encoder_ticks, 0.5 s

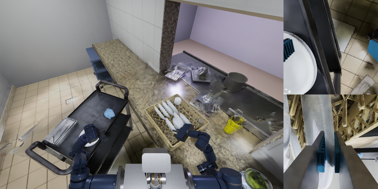R joints 130 -84 61 118 34 -99 2, 445 -225 158, 52 52 -68, -74 68 -5, 8. L joints -127 -60 122 -135 -48 127 -20, 395 426 157, 28 -2 -96, -62 -77 -16, 92. Camera -94 40 1181, 70 3 -71, 1 -100 -3
3530,1091,2748,3390,2434,922,2074,8,604,1362,3436,511,1500,3494,1824,92

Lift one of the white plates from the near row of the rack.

3555,1083,2749,3414,2444,895,2098,0,604,1362,3436,511,1500,3494,1824,92
